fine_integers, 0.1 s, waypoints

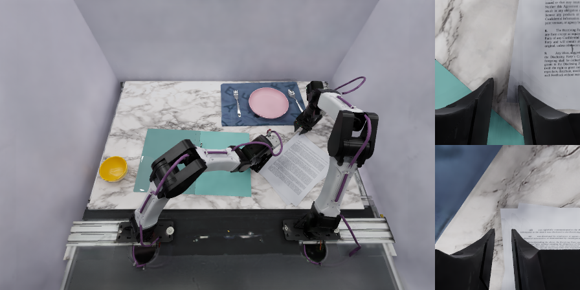R 429 -346 35, 16 -16 -97, -76 -65 -2, 21. L 281 -139 18, 44 -53 -73, -76 -65 0, 30. Camera -108 44 852, 49 -1 -87, -1 -100 0
42851,-34572,3512,27665,-12856,3318,2140,28085,-13912,1837,24139,-11121,9596,2951

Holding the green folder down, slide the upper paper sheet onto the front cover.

43202,-34659,3644,27687,-12649,3555,2250,28048,-13535,1359,24364,-11265,9508,2992
